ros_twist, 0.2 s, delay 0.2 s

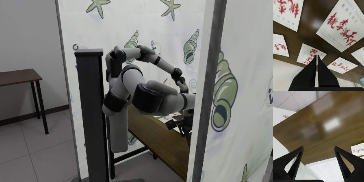R 342 -214 80, -2 -1 -100, 2 100 -2, 89. L 517 236 40, 9 1 -100, -75 66 -6, 3. Base. Camera -23 -947 616, 15 93 -34, 99 -16 0

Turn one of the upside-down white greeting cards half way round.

right_twist: {linear: {x: 0.000, y: 0.000, z: 0.000}, angular: {x: 0.00, y: 0.00, z: 0.00}}
right_gripper: {position: 0.089}
left_twist: {linear: {x: 0.006, y: -0.022, z: -0.005}, angular: {x: 0.01, y: 0.03, z: 0.70}}
left_gripper: {position: 0.002}
cmd_vel: {linear: {x: 0.000, y: 0.000}, angular: {z: 0.00}}
